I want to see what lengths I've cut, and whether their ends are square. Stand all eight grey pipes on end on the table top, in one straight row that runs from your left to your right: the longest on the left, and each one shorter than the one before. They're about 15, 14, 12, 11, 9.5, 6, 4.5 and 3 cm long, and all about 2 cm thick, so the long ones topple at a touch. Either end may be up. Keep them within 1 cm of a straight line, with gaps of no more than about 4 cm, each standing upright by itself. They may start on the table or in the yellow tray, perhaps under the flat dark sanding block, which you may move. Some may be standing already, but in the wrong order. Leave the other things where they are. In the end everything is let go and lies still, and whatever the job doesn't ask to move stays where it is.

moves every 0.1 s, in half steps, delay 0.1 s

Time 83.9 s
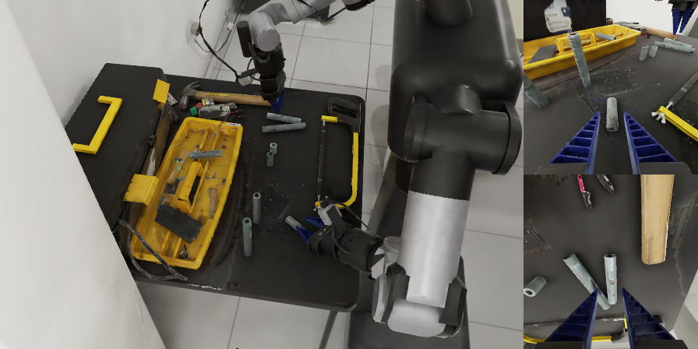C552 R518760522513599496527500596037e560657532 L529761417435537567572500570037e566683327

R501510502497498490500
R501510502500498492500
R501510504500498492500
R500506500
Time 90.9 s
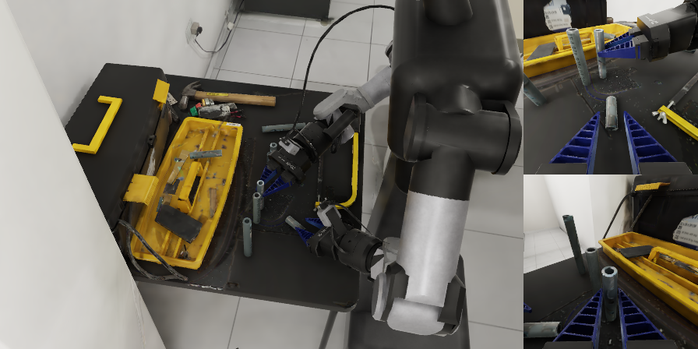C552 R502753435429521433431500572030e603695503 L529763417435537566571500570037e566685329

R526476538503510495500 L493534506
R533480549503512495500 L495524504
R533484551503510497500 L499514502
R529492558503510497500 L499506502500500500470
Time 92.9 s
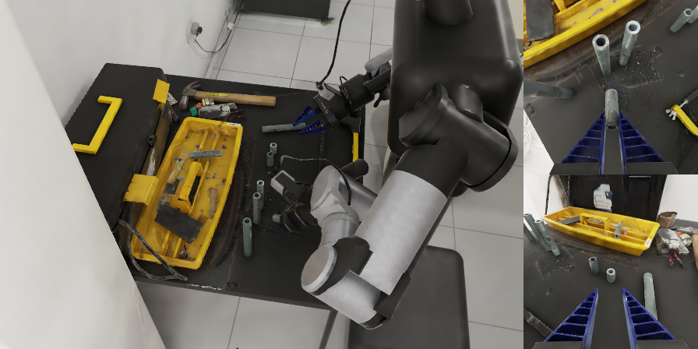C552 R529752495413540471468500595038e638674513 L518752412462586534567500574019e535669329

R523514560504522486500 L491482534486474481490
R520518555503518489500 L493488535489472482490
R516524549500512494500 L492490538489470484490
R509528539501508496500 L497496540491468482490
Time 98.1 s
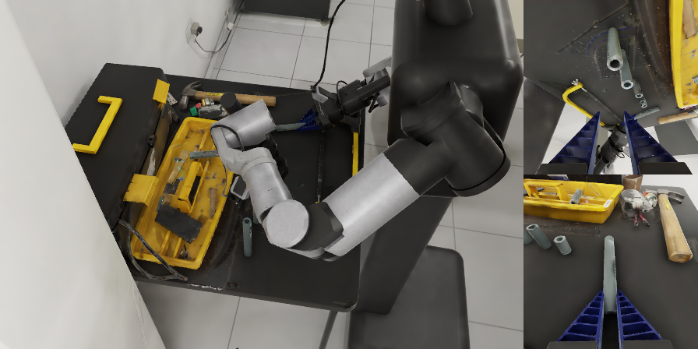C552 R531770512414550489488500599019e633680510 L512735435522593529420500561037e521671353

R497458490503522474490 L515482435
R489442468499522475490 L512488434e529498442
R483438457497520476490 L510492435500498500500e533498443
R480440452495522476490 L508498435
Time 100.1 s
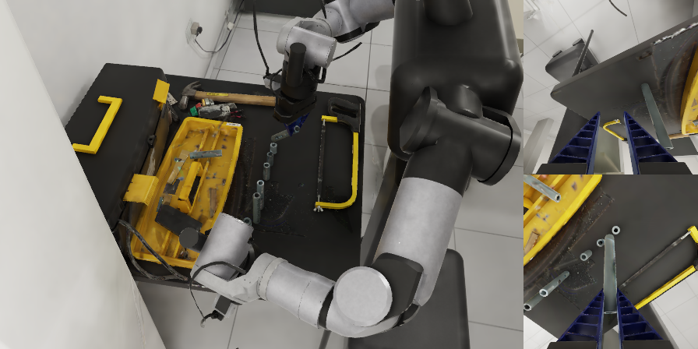C552 R524729466493599509578500562019e556672518 L504742371523592532419499559037e541661318

R498482436485530490490 L488506479
R501484433483532492490 L492502488
R502488435483534492490 L496502493
R502492435483532492490e487492491
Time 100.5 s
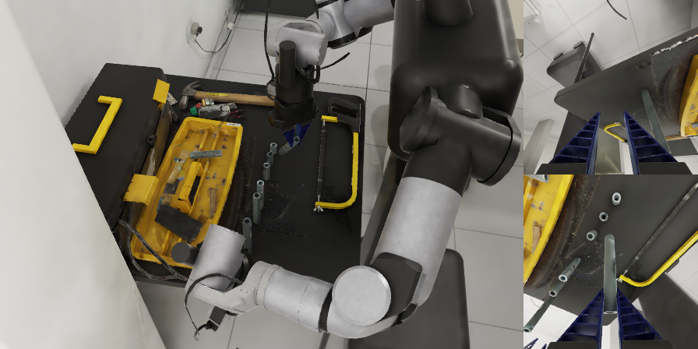C552 R525726452501600497591500542019e551672512 L502744367523592532419499559037e541661319

R500494434482532495490e487486498
R495498441485532498490
R499500438482532497490
R495502439482534497490
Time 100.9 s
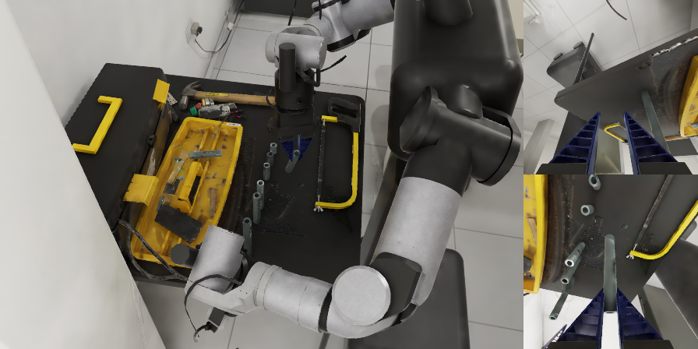C552 R525725439503599484598500518019e549672510 L502744367523592532419499559037e541661319

R487504441483534499490e501504496
R481508443482534501490e502502499
R476512453484532503490
R474516453484532503490
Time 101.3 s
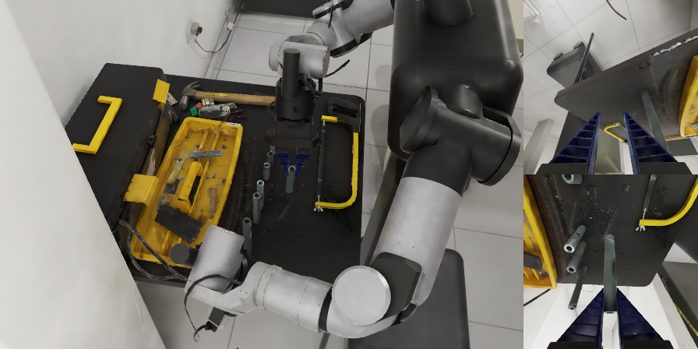C552 R521726427497596471600501491019e551675507 L502744367523592532419499559037e541661319

R468518453484534503490
R461520459484534503490
R456522463484534503490
R451526468487534504490
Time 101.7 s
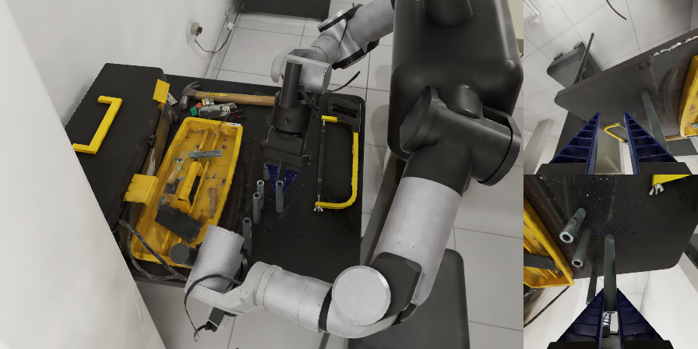C552 R513730417486592463594501466019e555681503 L502744367523592532419499559037e541661319

R452526472489532505490
R473518485492520502490
R480516489494516502490
R470518490495522504490
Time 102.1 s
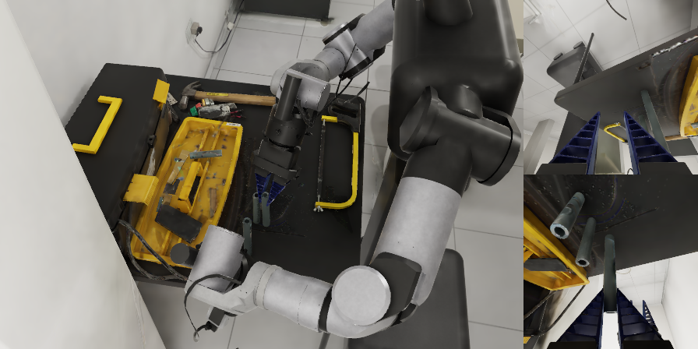C552 R504735413475588460585500448019e559686499 L502744367523592532419499559037e541661319

R475518486494520502490
R483514490494514502490
R488514495497512503490
R491514496498512501490
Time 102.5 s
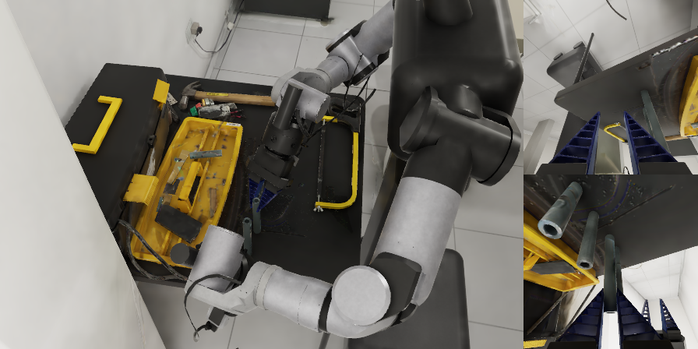C552 R499739412468586461578500437019e561688496 L502744367523592532419499559037e541661319

R494512493498510501490e498498499
R493510496498510501490e495496504
R494508500501508502490
R494508500499508502490
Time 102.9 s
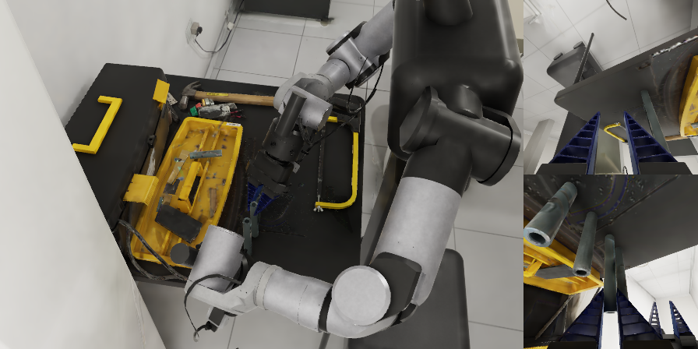C552 R497741411465586463573500431019e561688495 L502744367523592532419499559037e541661319

R496508495498508501490
R495508497498506501490e494496502
R499502498e491494507
hold
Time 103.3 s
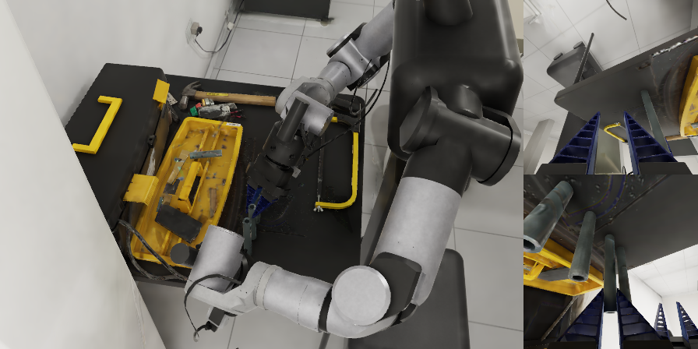C552 R497743410463585464569500428019e562689494 L502744367523592532419499559037e541661319

hold
hold
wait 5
R500500500500500500520
R500500500500500500520
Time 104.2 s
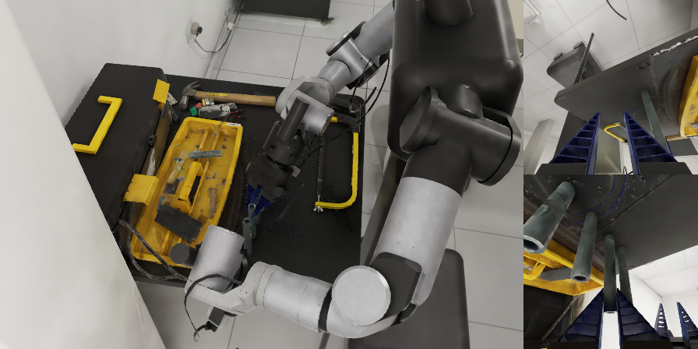C552 R496743411462585464569500428021e561688495 L502744367523592532419499559037e541661319

R504490505507486494514
R509482510512472490500
R499478519514470492500
R502482522516468489500e447452511
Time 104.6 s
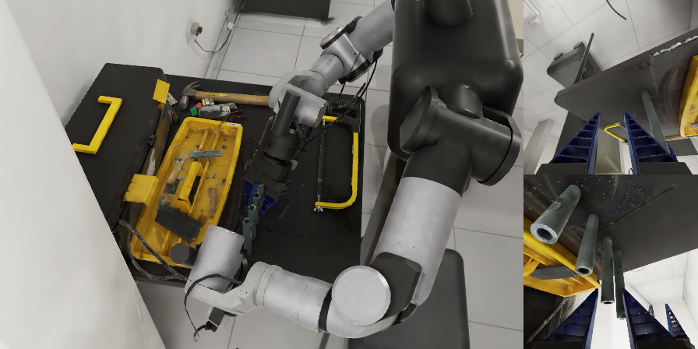C552 R499741411472589464579499438037e556684496 L502744367523592532419499559037e541661319

R499480525516468491500e448452509
R498482528517468493500
R500484529519470493500
R497484534519470494500
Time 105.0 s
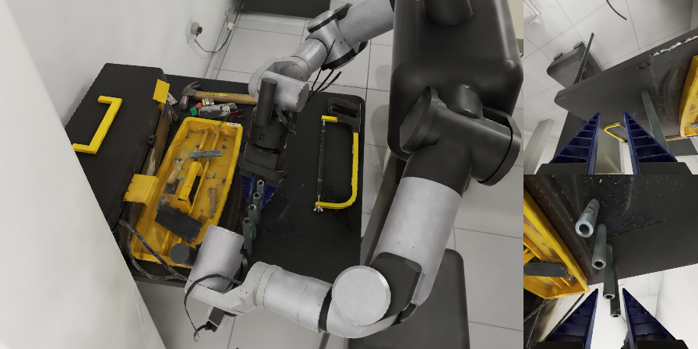C552 R500737416487594469592499460037e546675497 L502744367523592532419499559037e541661319

R497484532520468496500
R498486536520470496500
R498488536520470496500
R498490536520470496500
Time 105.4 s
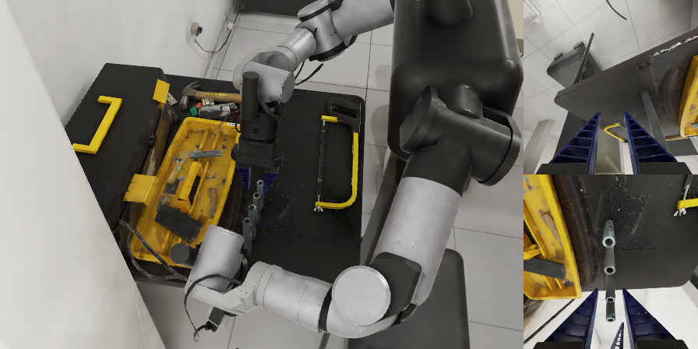C552 R500733423496598481598500482037e539667495 L502744367523592532419499559037e541661319

R496492537520470498500
R494494537523468500500
R493496540523468500500
R491496540521470502500
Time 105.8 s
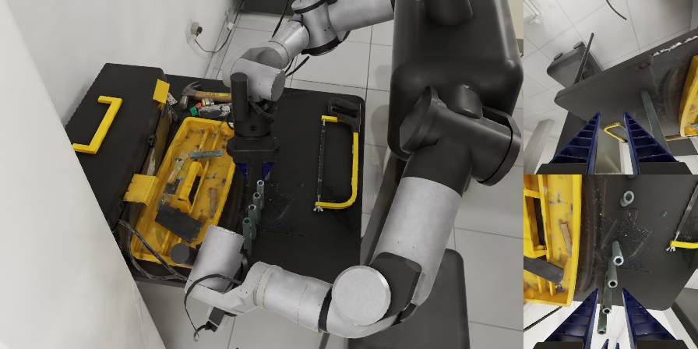C552 R499732431500600496600500506037e535661492 L502744367523592532419499559037e541661319

R487498541522470504500
R485500542522470504500e483464492
R485504542522470504500e484464496
R478504546523470508500
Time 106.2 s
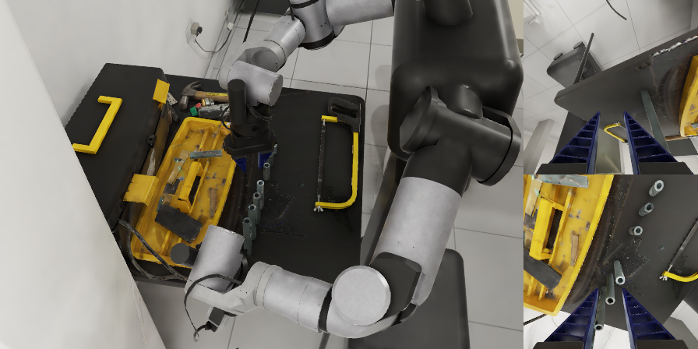C552 R497732439497599511596500529037e532655490 L502744367523592532419499559037e541661319

R479506543521470508500
R477508544519468509500
R477510542520470511500
R476512540520470513500
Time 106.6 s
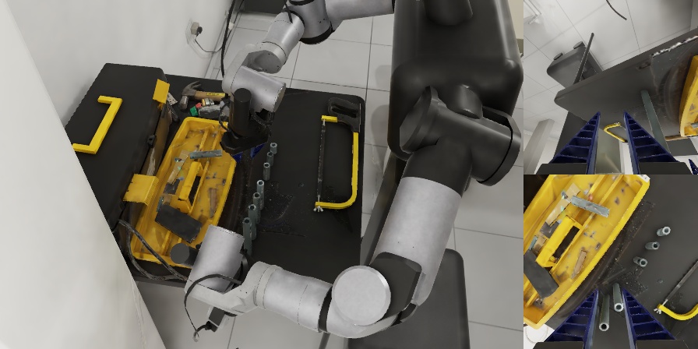C552 R492733449486596524587500550037e531652490 L502744367523592532419499559037e541661319

R476514538518468511500
R472514541518468511500e499490517
R472514539517470514500e501492518
R471516537515470516500
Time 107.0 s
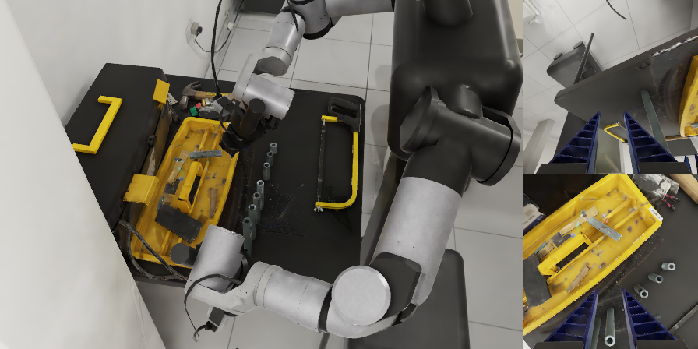C552 R486736457470590532573500568037e531651492 L502744367523592532419499559037e541661319

R473520537515468516500
R475522536515468515500
R475522536513468515500
R473522535511468516500
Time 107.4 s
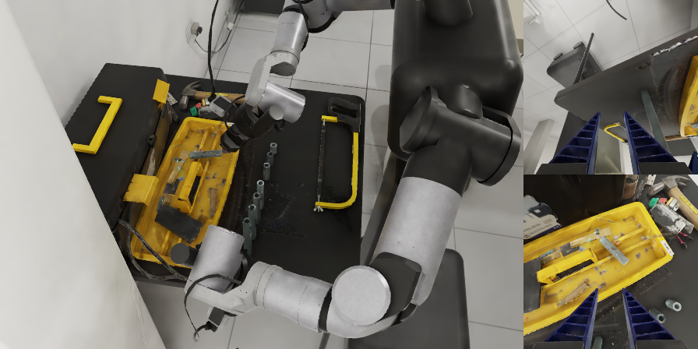C552 R479739464451582531555501584037e532651498 L502744367523592532419499559037e541661319

R476526534511468516500
R476526532509468516500
R477528529509468516500
R477528529507468517500e531528543
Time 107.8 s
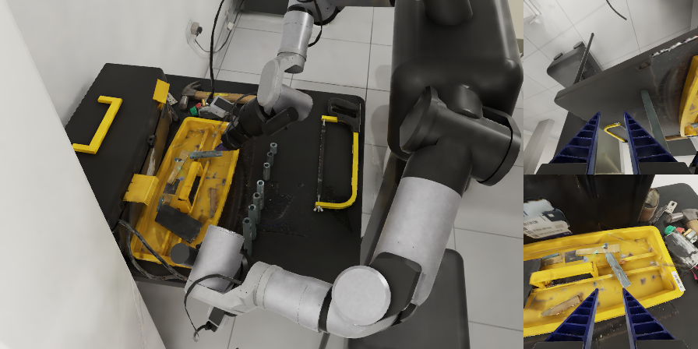C552 R472743471434572522533501594037e536653506 L502744367523592532419499559037e541661319

R481530526504468515500e539534547
R481532528504470515500
R479532523504472515500
R485530521501476512500
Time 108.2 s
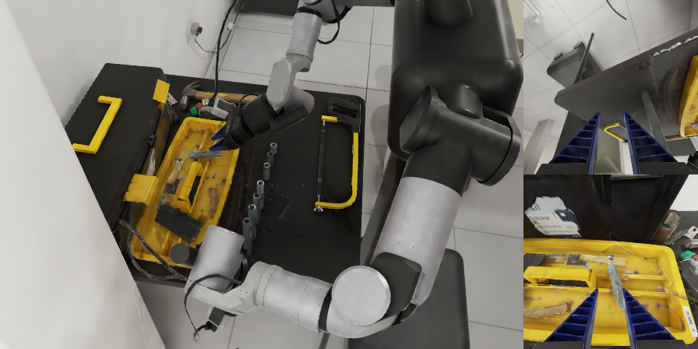C552 R466749475422562507509501600037e542658514 L502744367523592532419499559037e541661319

R489524518501480510500e536532525
R492520515502488508500e534534517
R494518508500492506500
R492512502500492506500
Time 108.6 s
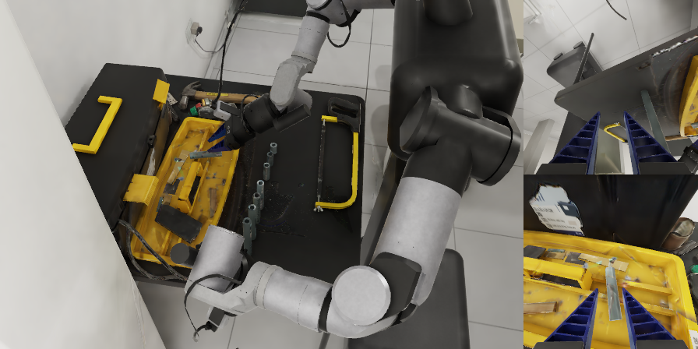C552 R464753477417556496495500600037e548663518 L502744367523592532419499559037e541661319

R495512504500494506500
R494510502500494506500
R495512504499494504500
R494510502499494504500
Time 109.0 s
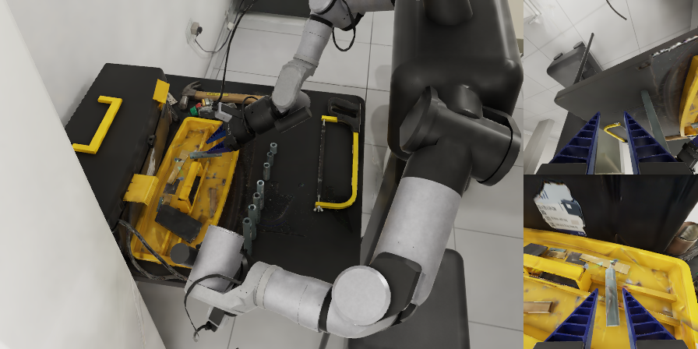C552 R463755478415552491490500599037e550666518 L502744367523592532419499559037e541661319

R496508501501496504500
R500504500
R499502498
hold
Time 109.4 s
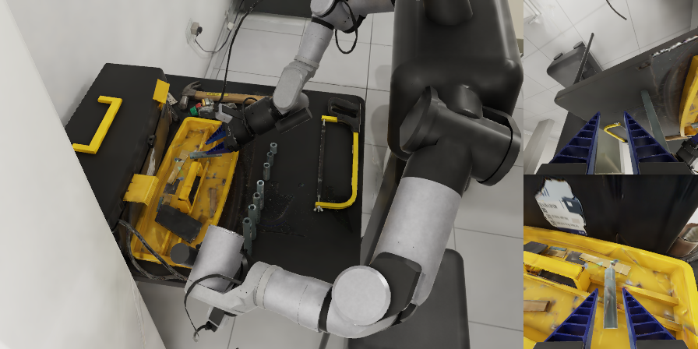C552 R462757478414550489487500599037e552668517 L502744367523592532419499559037e541661319

hold
R495516497500498500500
R489532497
R488536501500498500500
R490532503
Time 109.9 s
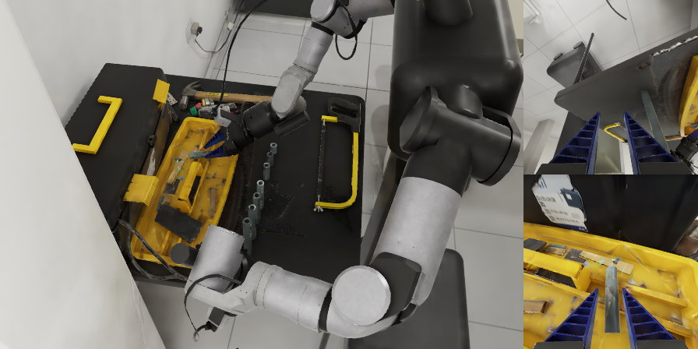C552 R461761477414550488486500599037e552671515 L502744367523592532419499559037e541661319

R493522504
R496514501
R496506501500500500470
R500504500500500500469
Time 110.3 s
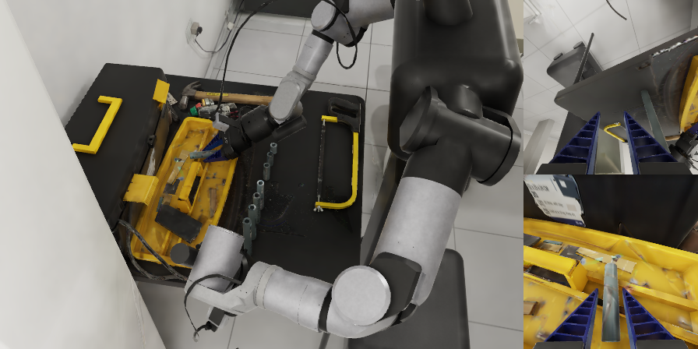C552 R460765478414550487485500599031e552674511 L502744367523592532419499559037e541661319

R500500500500500500483
R500500500500500500488
R500496500500500500488
R500494500500500500488
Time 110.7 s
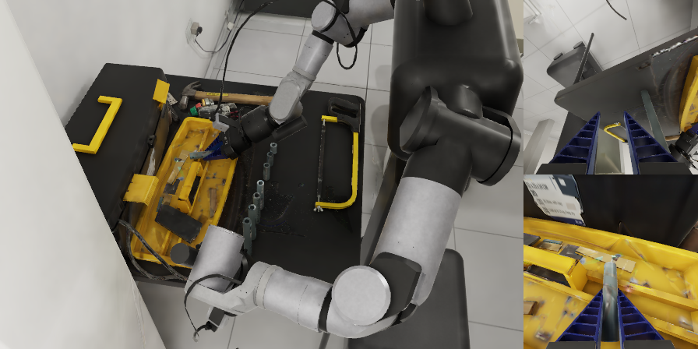C552 R460765477415550487485500599020e552673511 L502744367523592532419499559037e541661319

R504476501503512489490
R510460499504522476490
R515448481500522473490
R521452479500520473490
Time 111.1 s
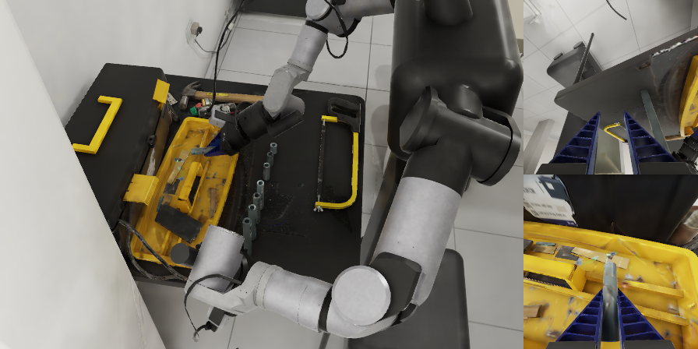C552 R462760478421561498498500600020e547666513 L502744367523592532419499559037e541661319

R526458480500520473490e472456496
R524460483499522473490e477466492
R527466480494524473490
R525466478495524474490
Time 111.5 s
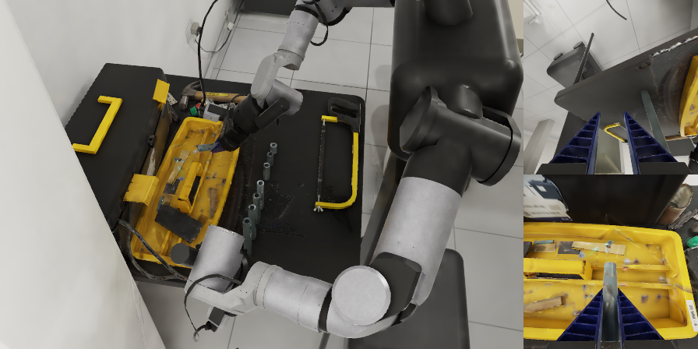C552 R468753475437577510515500599020e540656511 L502744367523592532419499559037e541661319

R528472475495524474490
R528476473493524475490
R528480475491524476490
R529482477491524476490
